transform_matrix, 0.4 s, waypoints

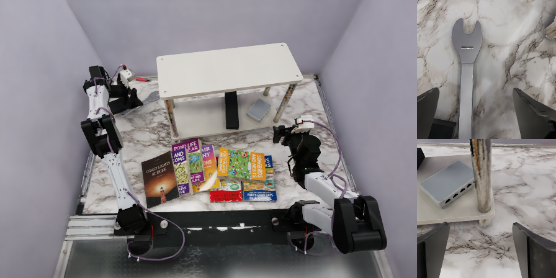R 345 -282 146, 99 7 -12, 7 -100 0, 78. L 569 370 88, 49 -68 -54, -79 -61 5, 86. Camera -146 52 945, 49 -2 -87, -3 -100 0
right matrix: 0.117 0.066 0.991 0.345 0.006 -0.998 0.066 -0.282 0.993 -0.002 -0.117 0.146; gripper: 0.078
left matrix: 0.363 -0.791 0.492 0.569 -0.404 -0.609 -0.682 0.370 0.839 0.049 -0.541 0.088; gripper: 0.086

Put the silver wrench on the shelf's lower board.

right matrix: 0.118 0.067 0.991 0.345 0.007 -0.998 0.066 -0.282 0.993 -0.001 -0.119 0.146; gripper: 0.077
left matrix: 0.293 -0.819 0.493 0.578 -0.380 -0.573 -0.726 0.369 0.877 0.025 -0.479 0.090; gripper: 0.087
